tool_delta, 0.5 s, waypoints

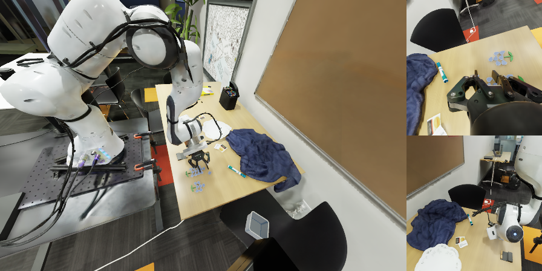R 76 697 371, 45 70 -56, -89 35 -28, 48. Camera 754, 7 73 68, 99 -10 0

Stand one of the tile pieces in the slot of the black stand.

R484485497529496417501
